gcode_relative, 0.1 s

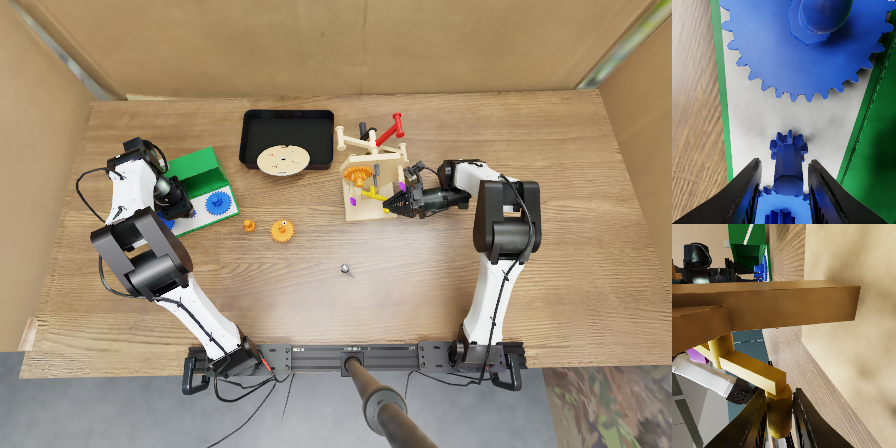R 367 -94 64, -7 97 -23, 1 -23 -97, 15. L 373 437 47, 0 -2 -100, 89 45 -1, 30. Camera 33 34 893, 33 1 -94, -1 -100 -1

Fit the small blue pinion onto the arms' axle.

T1 G91 G1 X0.0 Y0.0 Z0.0 A0.0 B0.0 C0.0 S0.0
T2 G91 G1 X-0.5 Y0.7 Z0.1 A0.0 B0.0 C0.4 S22.1
